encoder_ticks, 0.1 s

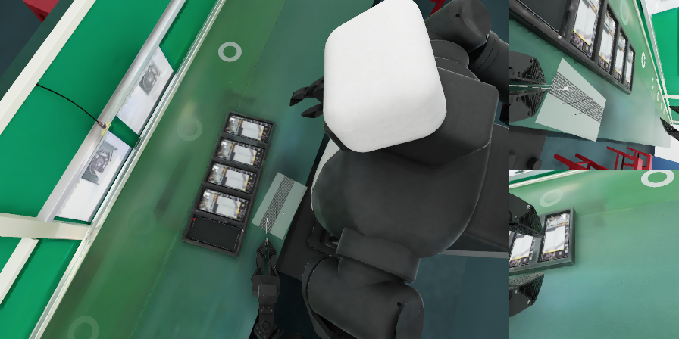R joints 66 -10 -9 -158 -111 -5 -55, 198 -235 151, 50 14 -85, -87 7 -50, 48. L joints 49 39 1 -91 8 -36 -47, 128 199 27, 31 -85 -43, -94 -34 0, 5. Camera 165 212 959, 10 -24 -97, -92 -39 0
2802,1932,1941,250,781,1992,1427,48,2602,2492,2059,1008,2137,1634,1514,5

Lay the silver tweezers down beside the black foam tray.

2802,1932,1941,250,781,1992,1427,49,2566,2507,2081,1114,2194,1566,1441,4
